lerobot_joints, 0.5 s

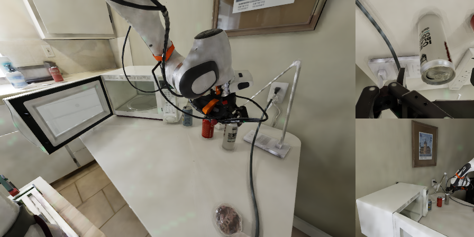R joints -20 21 -7 -124 14 173 -11, 592 -327 171, 40 -22 -89, 49 87 0, 89. Camera 92 -363 456, 75 43 -50, 47 -88 -5
{"j1.pos": -20.5, "j2.pos": 20.7, "j3.pos": -7.1, "j4.pos": -124.1, "j5.pos": 13.7, "j6.pos": 173.4, "j7.pos": -11.0, "grip.pos": 100}

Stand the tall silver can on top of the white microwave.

{"j1.pos": -21.7, "j2.pos": 26.8, "j3.pos": -5.3, "j4.pos": -118.9, "j5.pos": 14.5, "j6.pos": 174.4, "j7.pos": -11.8, "grip.pos": 100}
